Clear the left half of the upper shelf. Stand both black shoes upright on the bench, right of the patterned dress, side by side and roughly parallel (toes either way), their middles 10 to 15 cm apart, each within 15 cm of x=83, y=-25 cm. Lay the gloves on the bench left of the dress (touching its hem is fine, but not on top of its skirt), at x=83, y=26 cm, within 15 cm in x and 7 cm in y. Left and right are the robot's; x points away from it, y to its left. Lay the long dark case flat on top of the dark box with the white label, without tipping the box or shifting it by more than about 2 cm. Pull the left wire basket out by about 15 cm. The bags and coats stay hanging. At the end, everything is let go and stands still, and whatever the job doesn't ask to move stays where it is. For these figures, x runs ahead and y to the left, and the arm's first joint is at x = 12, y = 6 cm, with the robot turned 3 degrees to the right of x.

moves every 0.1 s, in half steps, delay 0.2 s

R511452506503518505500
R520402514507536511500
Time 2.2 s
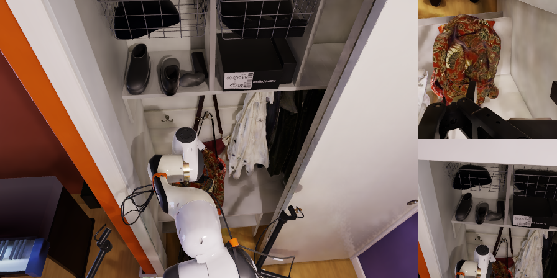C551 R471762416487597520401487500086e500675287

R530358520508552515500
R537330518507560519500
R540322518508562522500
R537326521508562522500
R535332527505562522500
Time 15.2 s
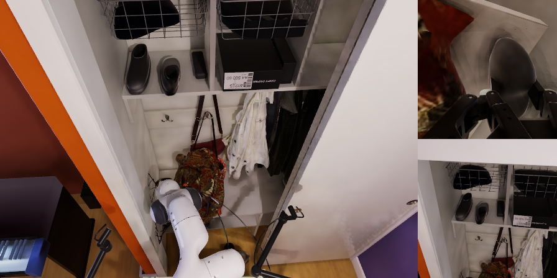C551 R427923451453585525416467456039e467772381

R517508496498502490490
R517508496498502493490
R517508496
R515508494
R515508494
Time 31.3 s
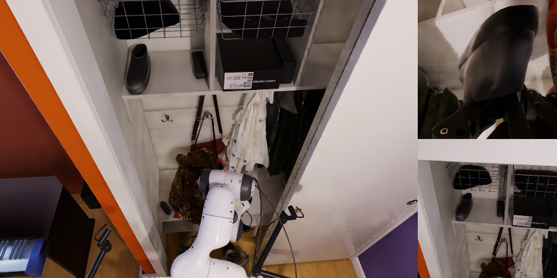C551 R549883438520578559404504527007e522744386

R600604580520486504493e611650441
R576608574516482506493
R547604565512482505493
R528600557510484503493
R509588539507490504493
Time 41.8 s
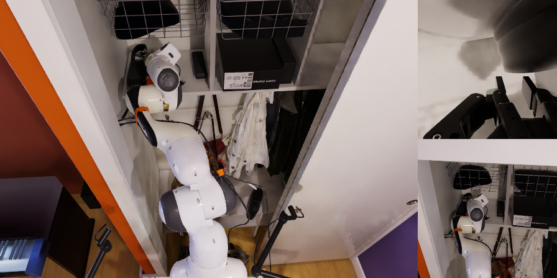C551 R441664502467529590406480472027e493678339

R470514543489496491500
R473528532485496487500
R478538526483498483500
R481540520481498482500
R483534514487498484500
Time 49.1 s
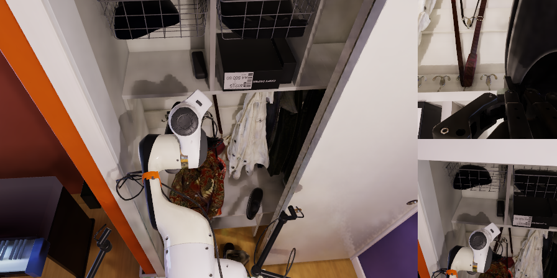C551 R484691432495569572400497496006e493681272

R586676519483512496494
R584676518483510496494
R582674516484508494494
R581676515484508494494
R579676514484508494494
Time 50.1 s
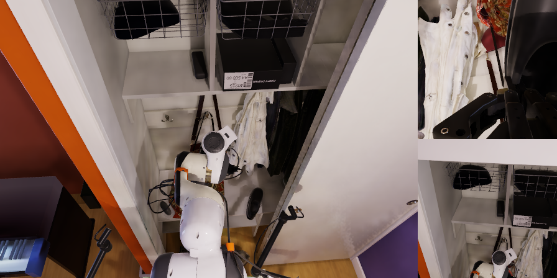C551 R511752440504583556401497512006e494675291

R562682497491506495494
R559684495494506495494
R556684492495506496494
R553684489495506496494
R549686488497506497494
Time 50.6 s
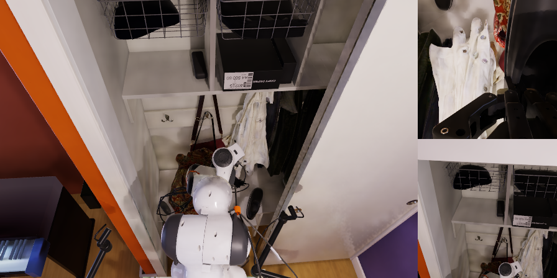C551 R524787441509585551402498520006e500674317

R549686488498504496494
R547686490498504496494
R548686496498502496494
R549684504498502496494
R548682517
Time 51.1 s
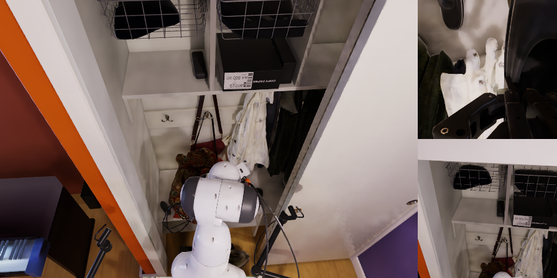C551 R534821439513586549404499528006e510683346

R548682527499496494494
R546680541501490493494
R546678551502488491494
R544676565502484491494
R542672574500482490494
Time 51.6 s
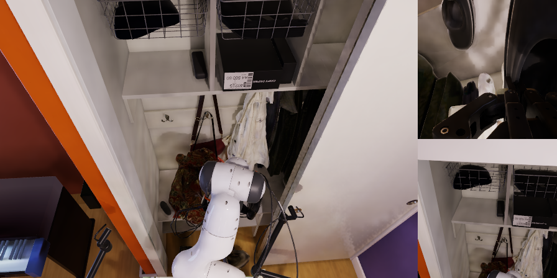C551 R543850441516587547405500531006e521704369

R537658578499482492494
R533646579501482493494
R523634576499484494494
R520626573495486496494
R515616572495488496494
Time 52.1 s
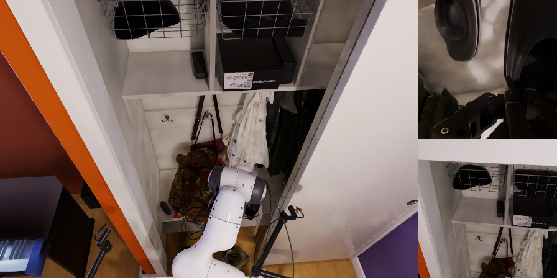C551 R551880453516587547404503527006e528733383

R514610574494488498494
R512594570497488497495
R509584567498488496495
R507576563498488496495
R506574562498488496494
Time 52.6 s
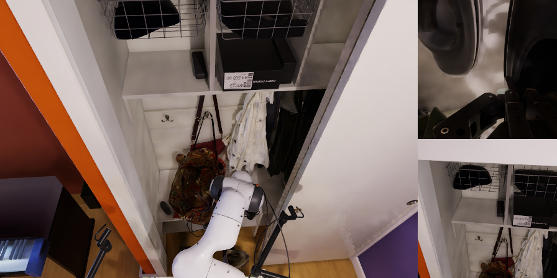C551 R556900464515588546404503526006e529755385

R504568561500488497494
R503562559500488497494
R501556558501488496494
R501550558501490496494
R498544556501490496494
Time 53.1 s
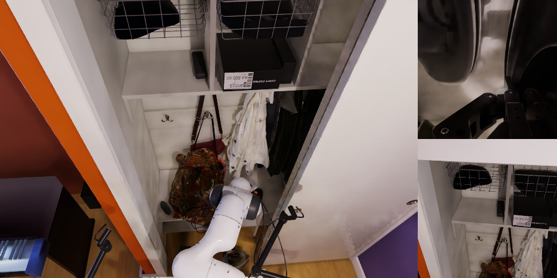C551 R560911473515588545403503525006e529771383

R496540551501490496494
R492528540501490496494
R487518528501490496494
R483510520501488496494
R480506515498488496494
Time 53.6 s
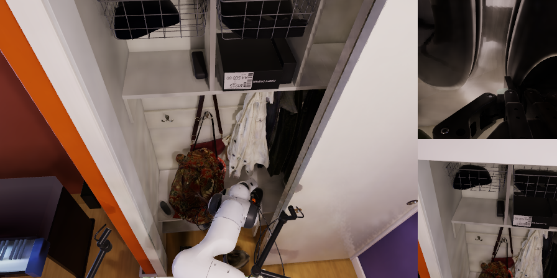C551 R562918479515588545403503526006e527783380

R480504512497488497494
R478502511497488497495
R481502507497490497495
R485504503498494499495
R490504500
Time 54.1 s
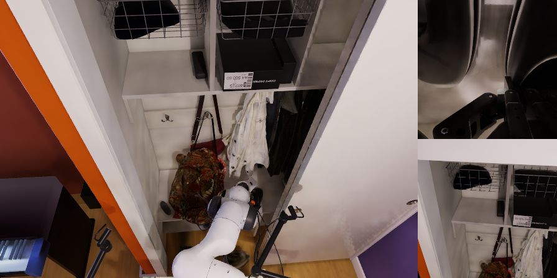C551 R561918481515587547403504522006e527786379

R493502499
R494502498
R497502497
R497502497
hold
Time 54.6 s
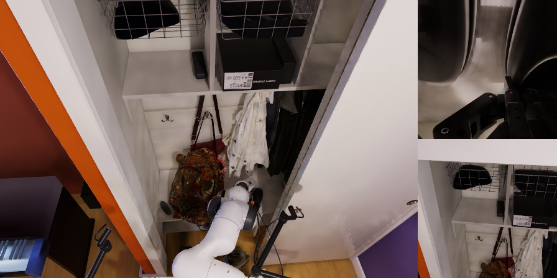C551 R560919482514587547402505521006e526787379

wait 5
R500500497500502500520
R500498497500502500520
R500496497500502500519
R503496497500500500511
R503468490497502500500
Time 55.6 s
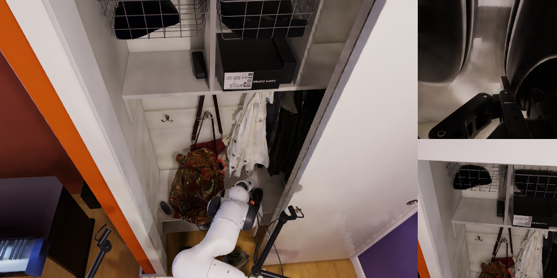C551 R560919482514587547402505521023e526786379

R503440484
R490414465496504502500
R475392448
R446386408
R420386374495502503500
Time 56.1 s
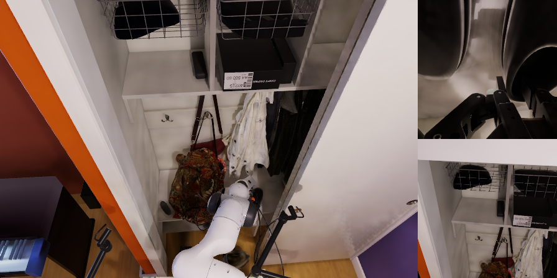C551 R558914481514587547402504521026e526779381

R402388346495500503500
R394390324492500504500
R393386315492500504500
R395376319493500505500
R405350346495500503500
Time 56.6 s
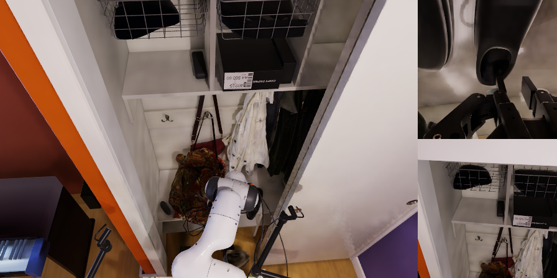C551 R541897464511587548402502520026e523752387

R414330366495498503500
R432306400
R445290423497498500500
R461280444497496500500
R467278452
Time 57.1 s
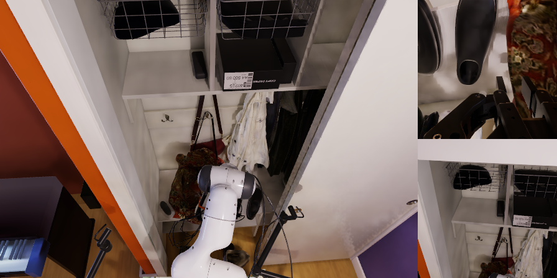C551 R526877446508588547402499518026e517728384

R473282457494496501500
R474282460494496498500
R471286460496496499500
R469288459496496499500
R469290459496494499500
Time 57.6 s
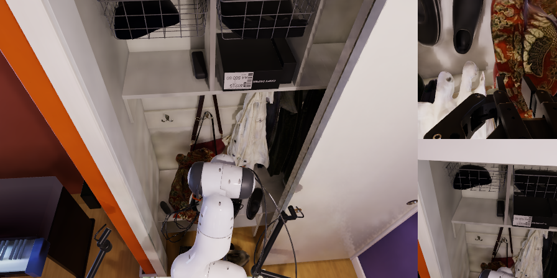C551 R520841445506588547401499514026e510696365

R474292460497494497500
R475294461500494497500
R478298461503496497500
R482304459505498497500
R477306462508498496500
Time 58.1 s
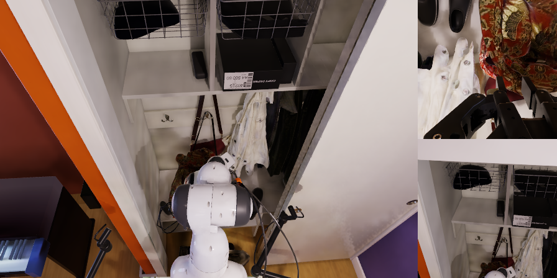C551 R512801444504589546401499510026e502676329

R468310466510498498500
R465312471511500496500
R464312475513500497508
R463312479515502497508
R463312482518502497513
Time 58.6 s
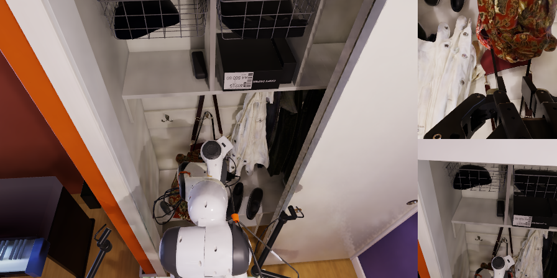C551 R507769442504586551400500509027e498673302

R463314485521504497507
R463316485522504495513
R462318486525506495507
R462320486526508493513
R466320488528510495507
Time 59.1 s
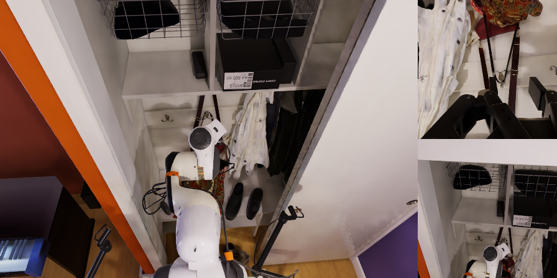C551 R498730440506577563400499510048e494677282

R469320490529510493513e474520460
R474320491529512493506e472518471
R474324512530512491515
R476328532532514490509
R484358582532516490509
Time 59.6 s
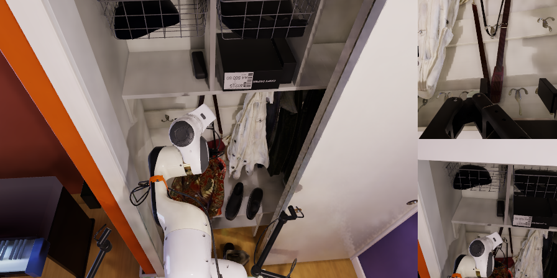C551 R489699438509564576401498513063e490681274

R492386629532518490500
R505430676530516491500
R513462706529514493500
R517482665519510495500
R513488610513504500500
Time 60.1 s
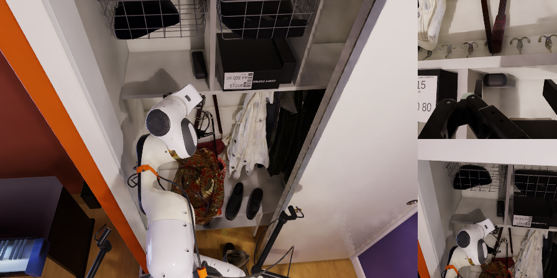C551 R485676452520547586402501522072e483679283

R507480555507500501500
R499474520507500498500
R496476507505500497500
R498482506505500497500
R502490504
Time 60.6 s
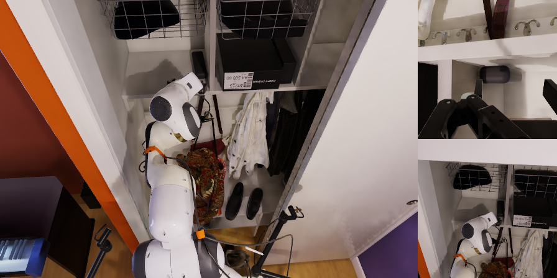C551 R486676468522542588403499525072e482675299

R507496504
R506500502
hold
hold
hold
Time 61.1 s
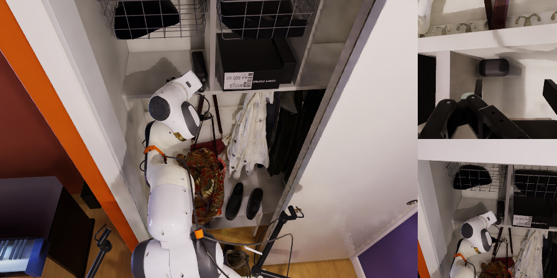C551 R487674469523541588403500525072e481675299

hold
hold
hold
hold
hold
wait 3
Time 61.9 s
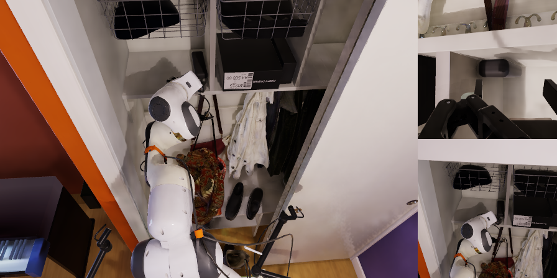C551 R487675469523541589403500525072e481675300

hold
R502512523503500500500
R503526547507500498500
R505536566507500498500
R507540579507500498500
R504526576
R502506569
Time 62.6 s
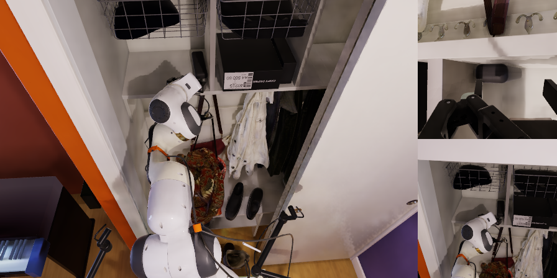C551 R487678474524538590403501525072e480675303

R497490554
R494486542
R485486534
R479486529
R474486528
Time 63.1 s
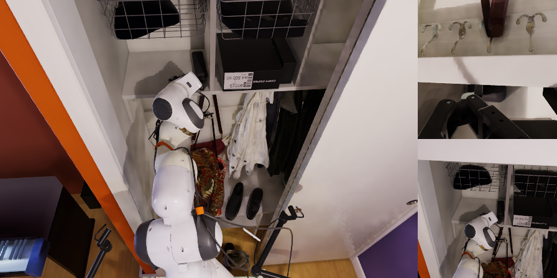C551 R487682483524536590403501525072e481674312

R474488528
R477488528
R478488526
R478488526
R478488526
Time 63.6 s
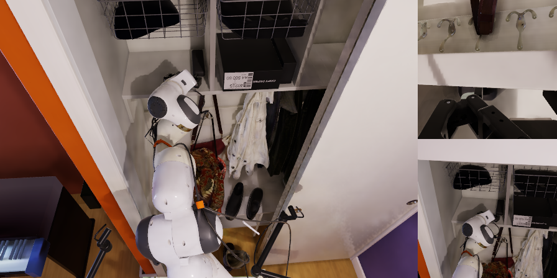C551 R481682486523535591403501524072e482675316

R482488524
R486488523
R495486506
R502484491
R513480469495504503500
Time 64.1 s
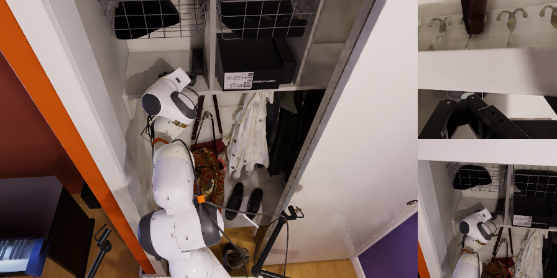C551 R476682489522535591403500524072e482675318

R520476451492504504500
R534476440482506503500
R546478435475508502500
R537486450479506501500
R521494465484502500500
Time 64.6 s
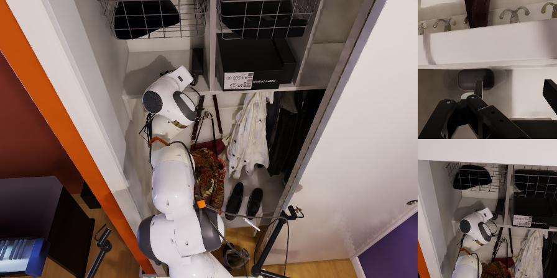C551 R480679485523538589403498526072e483674315

R507502482490500500500
R502508488490498500500
R502508491493498499500
R500508490493498499500
R501504493493498499500
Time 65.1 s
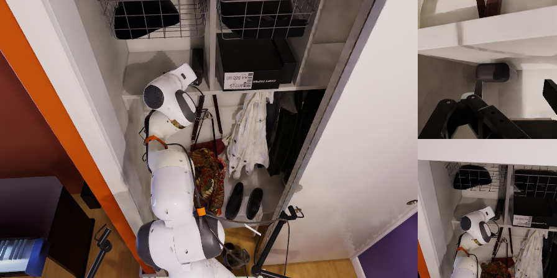C551 R483677480525543587404499528072e483674311

R499502494
hold
hold
R500496500
R502496501
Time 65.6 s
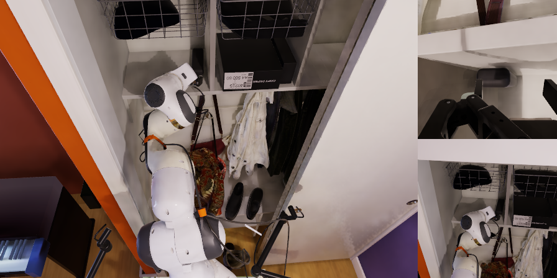C551 R483678479524546586404500527072e483674311

R502496501
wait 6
R516506516500506500500
R530512530499512502500
R544516544499516502500
R549518556500520503500
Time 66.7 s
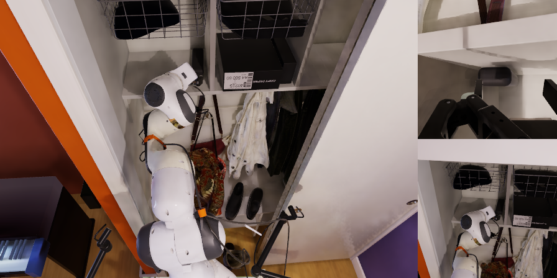C551 R485678479526547585404501529072e484674312

R535512558500514503500
R518504554503508503500
R503496549505504504500
R499494546505504504500
R497494544505504504500
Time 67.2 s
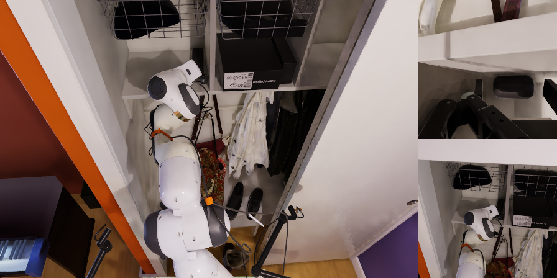C551 R491681486532548582406502535072e487674319

R497494544
R496494539
R497494532
R492494525503498503500
R487494518504496501500
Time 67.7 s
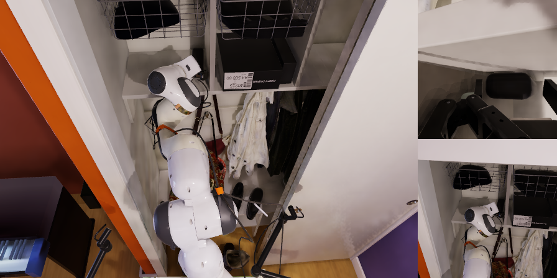C551 R490681492532548581407501536072e492674325

R479496516504492501500
R470496514504490501500
R463496516504486498500
R458496517504482498500
R465498517504484501500
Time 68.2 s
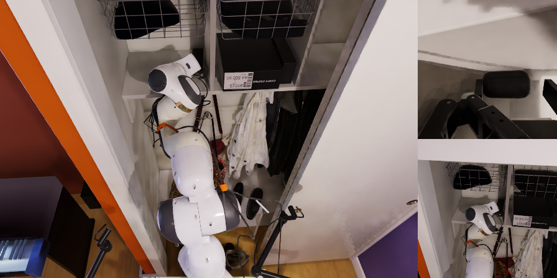C551 R488681493530549582406501534072e494675328

R472500515504488501500
R479500513503490503500
R480500512503492503500
R481500510503492503500
R481500510503492503500
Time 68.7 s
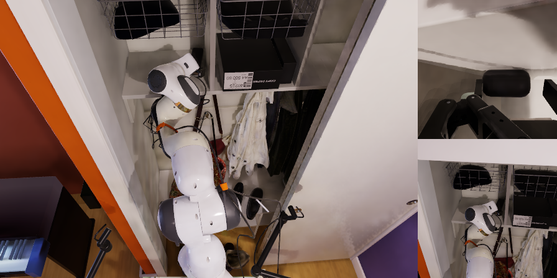C551 R486680494528548583405501531072e495675328

R485500508503494503500
R491502505
R495502503
hold
hold
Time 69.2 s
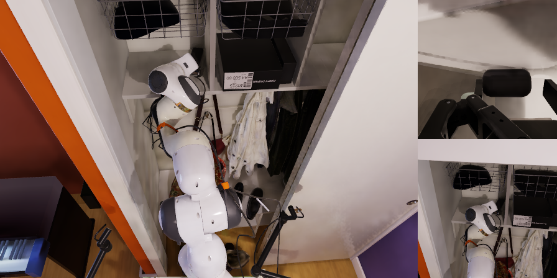C551 R484680496524547585404500528072e495675329

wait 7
R505498504501494498500
R506498508501486498500
R509500508500488500460
R512504505498492499460
R510506500498496499460
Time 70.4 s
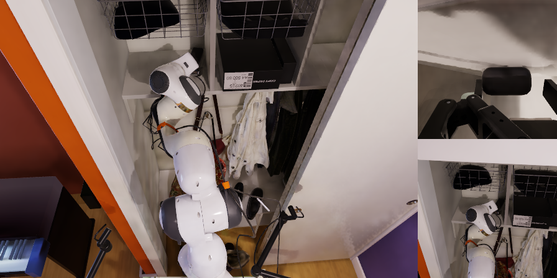C551 R483679497520547586403499523070e496675329

R506506499500498500460
R504506498500498500460
R504506498500500500460
R505506497500500500460
R505506497
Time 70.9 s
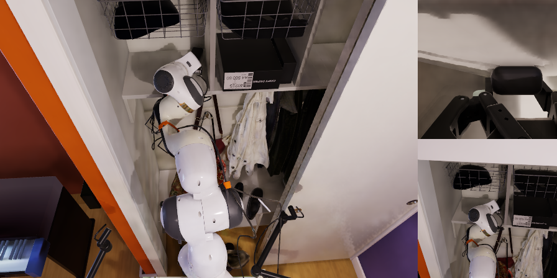C551 R484680497519547586402500521052e496675329

R505506497
R504506495
R504506495
R504506495
R503506497
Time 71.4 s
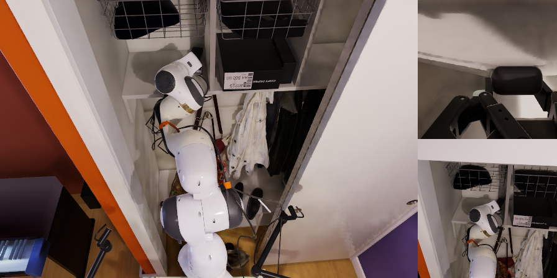C551 R484680497518546587402499521052e496675329

R503506497
R501506498
R496490486
R492474472
R490460424497496500490
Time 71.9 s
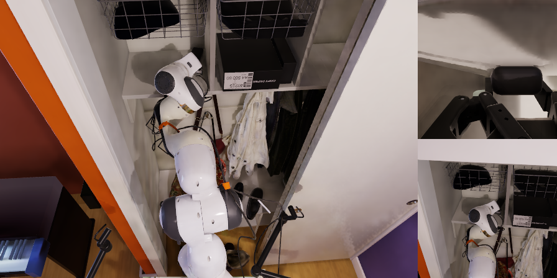C551 R484680497519546587402500521052e495675328

R489448382500492497490
R491438345502490494490
R493432320508488494490
R498434311508490494490
R505446312507490495490
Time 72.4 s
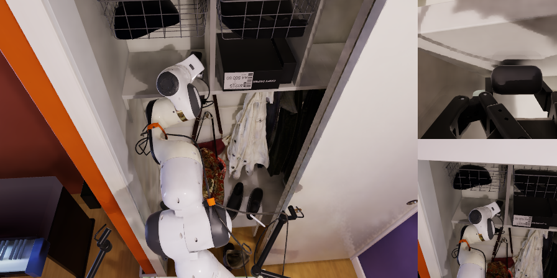C551 R484676483513550585401498516052e487674315

R513460318504490495490
R515470323503490497490
R517474327500490497490
R518474328500492497490
R517472329500492497490
